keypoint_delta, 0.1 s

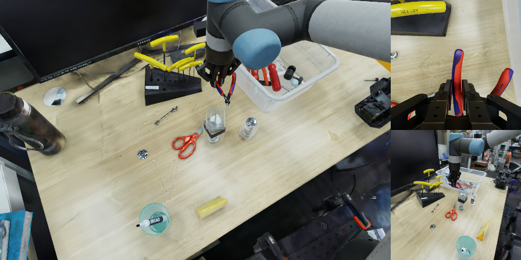R 60 591 463, 0 100 0, 95 0 32, 12. Camera 715, -1 89 46, 100 1 0

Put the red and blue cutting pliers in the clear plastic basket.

R506441503511500502487500496
